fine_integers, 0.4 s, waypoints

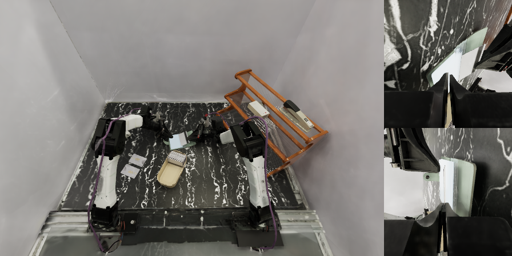R 427 -15 33, 26 91 -31, 8 -34 -94, 0. L 452 92 23, 17 -76 -63, 14 -61 78, 0. Camera -110 -20 812, 62 -2 -79, -1 -100 1
42719,-1504,3317,-18974,998,-3138,45,45179,9181,2328,22375,2464,1149,0

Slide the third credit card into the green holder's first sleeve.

42392,-1166,3197,-19063,1063,-3090,0,45179,9179,2303,22392,2467,1154,0
